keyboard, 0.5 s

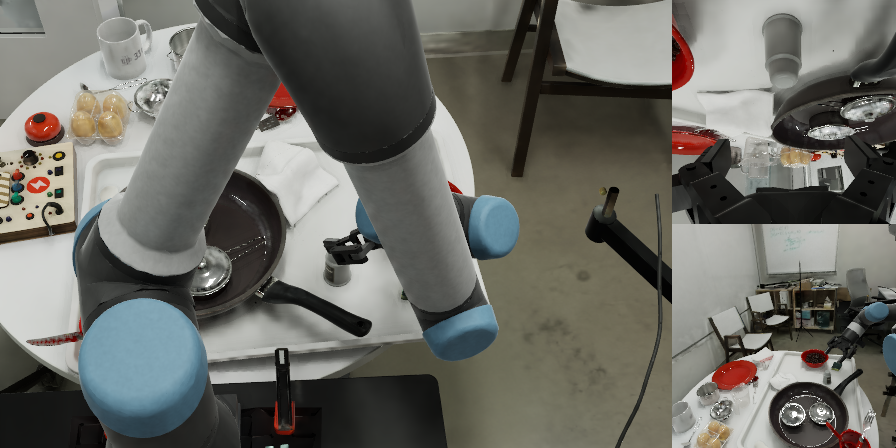R 22 931 753, -58 63 51, -66 0 -75, 85. Camera 1084, 0 77 63, 100 0 0

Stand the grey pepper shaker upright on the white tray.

esc
